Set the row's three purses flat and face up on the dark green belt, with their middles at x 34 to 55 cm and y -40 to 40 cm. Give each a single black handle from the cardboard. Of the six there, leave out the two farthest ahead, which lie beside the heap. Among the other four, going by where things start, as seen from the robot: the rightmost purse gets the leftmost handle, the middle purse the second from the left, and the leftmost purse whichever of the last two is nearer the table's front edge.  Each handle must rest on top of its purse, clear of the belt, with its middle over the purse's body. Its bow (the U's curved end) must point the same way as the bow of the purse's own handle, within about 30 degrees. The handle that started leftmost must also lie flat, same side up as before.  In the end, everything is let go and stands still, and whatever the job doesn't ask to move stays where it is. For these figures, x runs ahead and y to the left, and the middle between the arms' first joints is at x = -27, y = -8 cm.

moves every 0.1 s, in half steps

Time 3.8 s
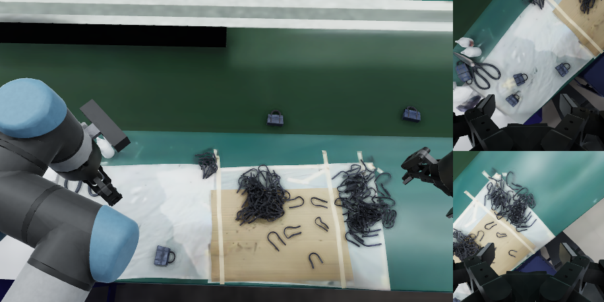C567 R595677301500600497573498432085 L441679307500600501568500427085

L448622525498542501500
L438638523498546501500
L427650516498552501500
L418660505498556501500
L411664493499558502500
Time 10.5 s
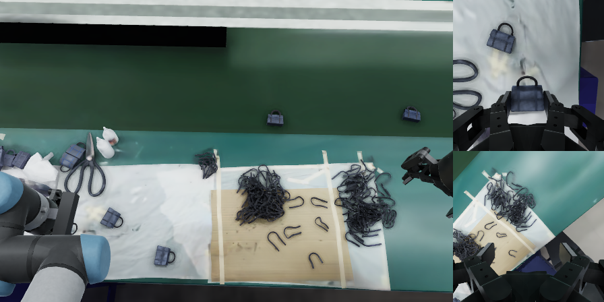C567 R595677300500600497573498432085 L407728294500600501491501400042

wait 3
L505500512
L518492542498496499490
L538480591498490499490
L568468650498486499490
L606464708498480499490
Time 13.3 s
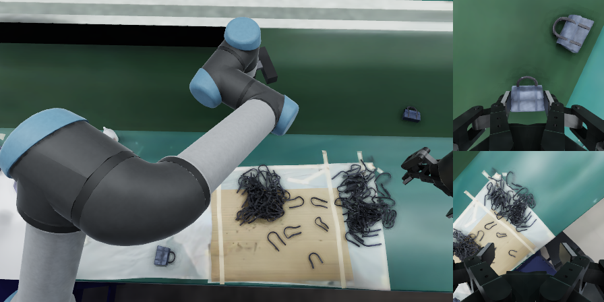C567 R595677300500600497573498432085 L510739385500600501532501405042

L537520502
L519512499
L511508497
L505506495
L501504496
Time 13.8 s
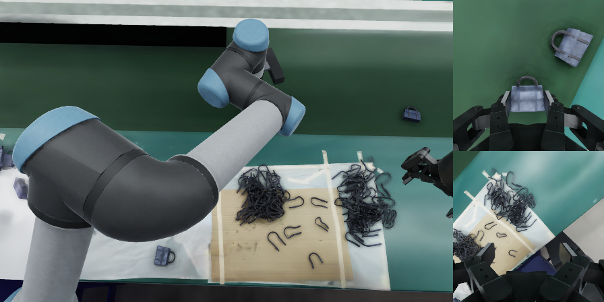C567 R595677300500600497573498432085 L514742385500600500533500405042

hold
hold
R495510503500494500500
R480540507500480500500
R455582513502456501500
R424632513502430501500
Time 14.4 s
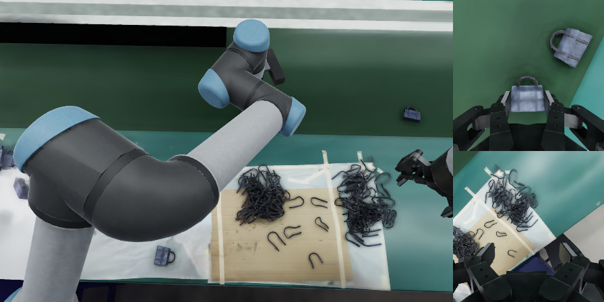C567 R594679301500600497576498435085 L515742385500600500532500405042

R393678505502406501500
R366712483503386503500
R388672478501406502500
R377682455503398503500
R374684429504394501500
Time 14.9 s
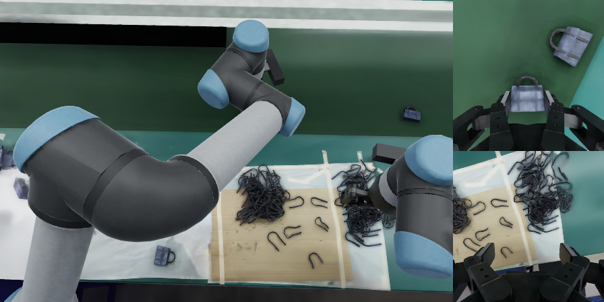C567 R576708300500600498599500483085 L514742385500600500532500405042

R370690403504386501500 L501496502
R375682386504388501500 L501496502
R395658383502400501500 L501496502
R423618401502422501500
R451576429502448501500
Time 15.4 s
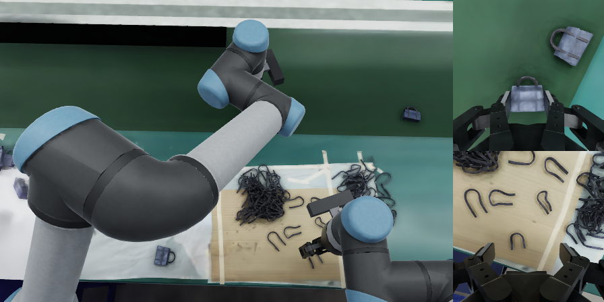C567 R559733285500600500594500535085 L514742385500600500532500405042

R472542457500470500500
R485522477500484500500
R492510490500492500500
R497504495
hold
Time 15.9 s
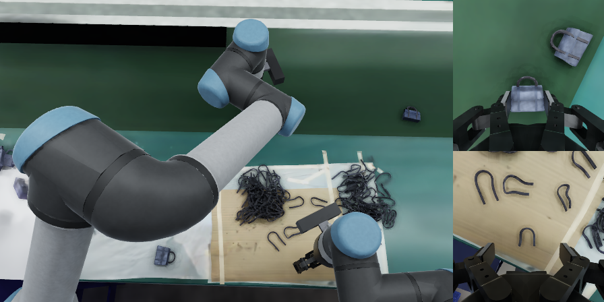C567 R556737281500600500590500545085 L514742385500600500532500405042

hold
hold
hold
hold
R499506502500500500460 L501502498
R499514502500500500460 L501504498
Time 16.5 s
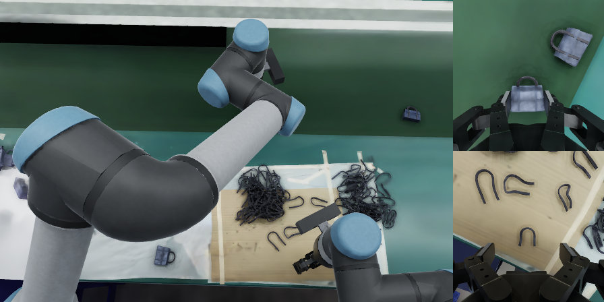C567 R556737281500600500589500545085 L514742385500600500533500405042

R499520502500500500460 L501506498
R499526502 L501506498
R499528502500500500460 L501508498
R499528502499500502474 L499510498
R500524500499500502487 L499510498
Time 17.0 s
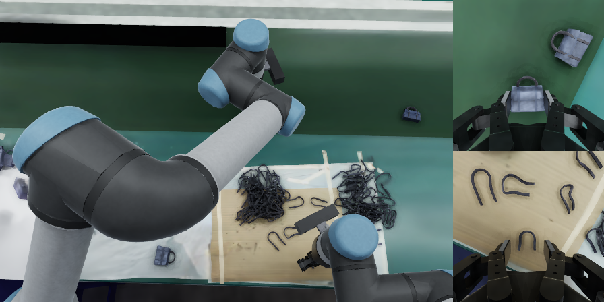C567 R556741281500600500589500545039 L515742386501600501533500405042

R500522500500500500487 L499510498
R500520500 L499512498
R500520500 L499512496
R500516500 L499512496
R500514500 L499516496
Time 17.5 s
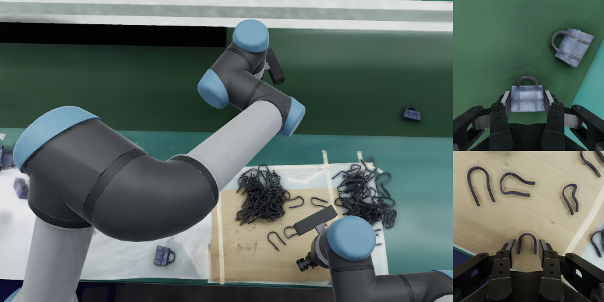C567 R556743281500600500589500545032 L515742386501600501533501405042

R502512501 L499516498
R502510501 L499516498
R502508501 L500514500
R502508501 L500512500
R502508501 L500510500
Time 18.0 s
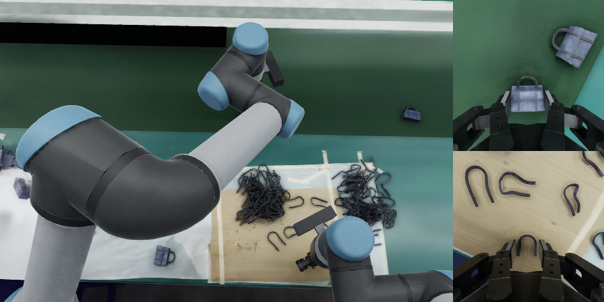C567 R556745281500600500589500545032 L514744385500600500533500405042

R502508499 L500510500
R502508499 L500508500
R502508499 L500508500
R502506501 L500506500
R502506501
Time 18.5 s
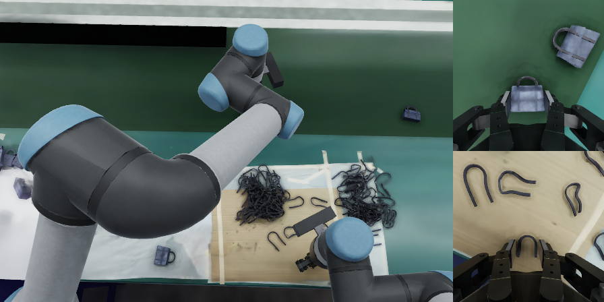C567 R556746281500600500589500545032 L514745385500600500533500405042

R502504501
R502504501
R502504501
hold
hold
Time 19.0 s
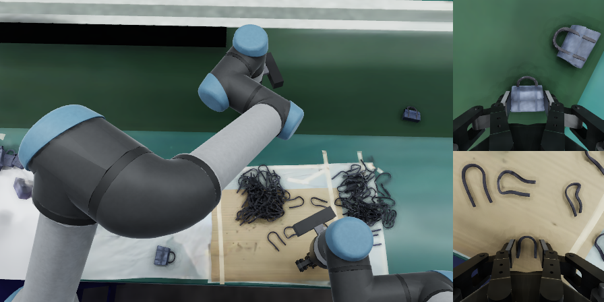C567 R556746281500600500589500545032 L514746385500600500533500405042

R500502500
hold
R500502500
hold
hold
R500502500
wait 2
R500502500
R500500500
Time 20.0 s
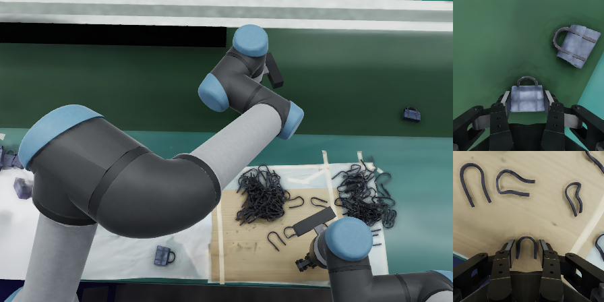C567 R556747281500600500589500545032 L514746385500600500532500405042

hold
R500498500
R501496498
R501494498
R499494498
R501496498
R500498500
hold
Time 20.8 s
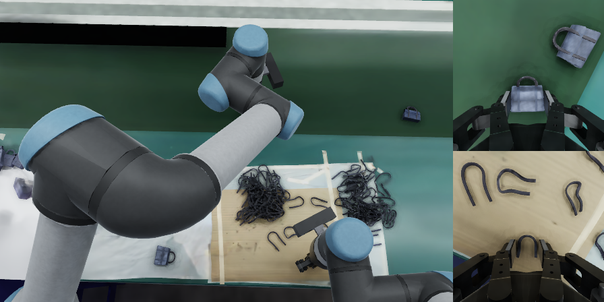C567 R556746281500600500589500545032 L514746385500600500532500405042

hold
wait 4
R499500502500500500468 L500500500500500500514
R499500502500500500468 L500500500500500500512
R499500502500500500468 L500500500500500500512
L500500500500500500512
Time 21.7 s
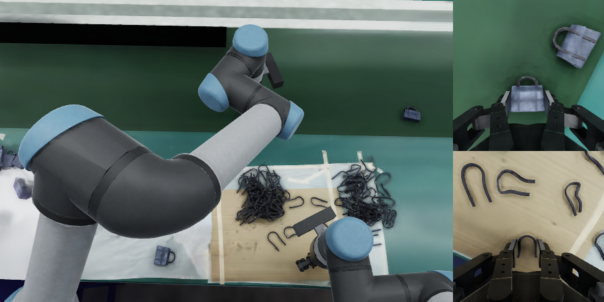C567 R556746281500600500589500545026 L514746385500600500532500405047

R500500500499500502475 L500500500500500500512
R500500500499500502475
R500500500499500502475
hold
hold
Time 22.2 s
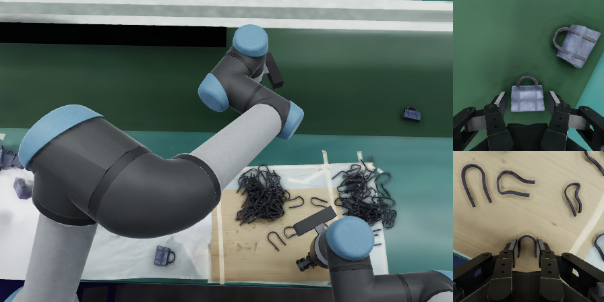C567 R556746281499600500589501545026 L514746385500600500532500405054

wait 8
R500486500 L500486500
R500474500 L500472500
R500456500 L500456500
R499444502 L500440500
R499442502 L501436502500500500506
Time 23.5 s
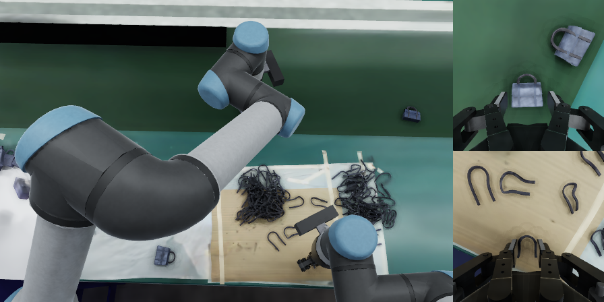C567 R556742281499600499589501545026 L514742385500600500532500405054

R499444502 L501438502501500498506
R499454502 L501448502502500499506
R499464502 L501458502502500499506
R499476502 L500470500
R499484504 L500478500
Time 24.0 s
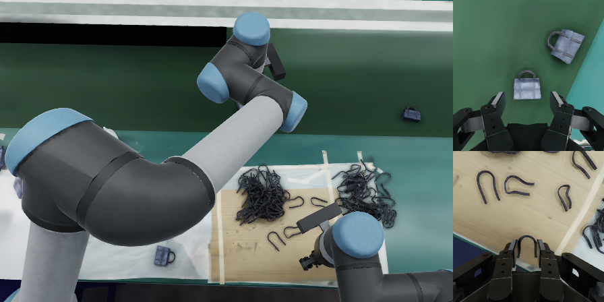C567 R556736281499600499589501545026 L514736385500600500533500405060

R499492504 L500484500
R499494504 L502488501
R499496504 L502490501
R499496504 L500492500
L500494500
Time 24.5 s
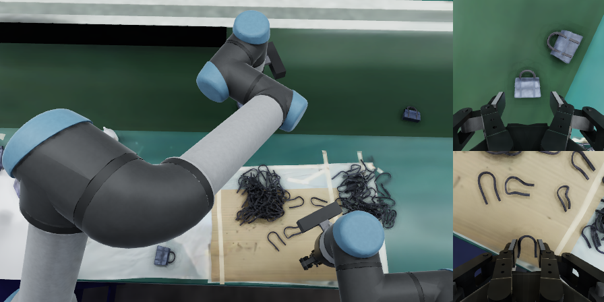C567 R556735281499600500589501545026 L514735385500600500533500405060

hold
hold
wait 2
L493502496
L472498488498506501500
L439494473500514500500
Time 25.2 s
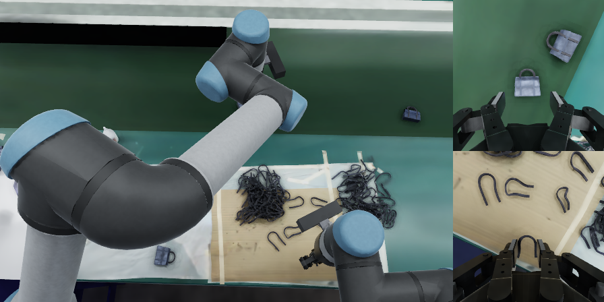C567 R556735281499600500589501545026 L513734385500600501532500405060

L398490454500522500500
L356486433500530500500
L320486407500538500500
L290488380500544500500
L268492351500550500500
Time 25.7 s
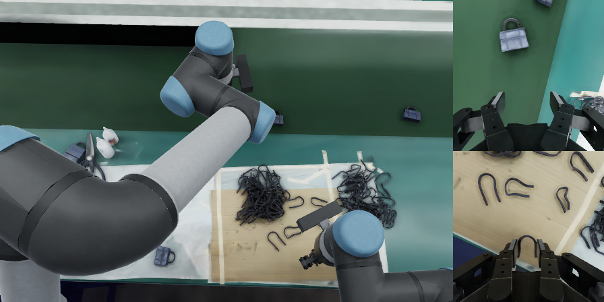C567 R556735281499600500589501545026 L495732376500600500518500402060

L318496377500540500500
L311502356500544500500
L308510335500546500500
L348510364500536500500
L337516341500540500500
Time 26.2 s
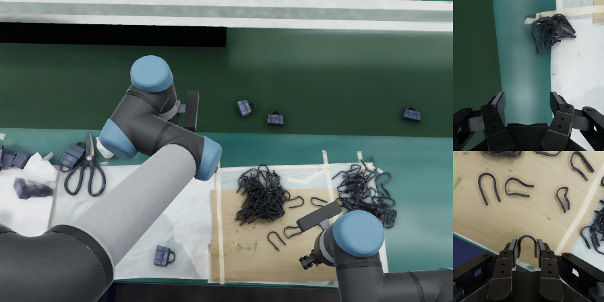C567 R556735281499600500589501545026 L465732354500600500495500400060

L334524321500544500500
L328532297500548500500
L366528336500538500500
L374534330500536500500
L387536335500534500500
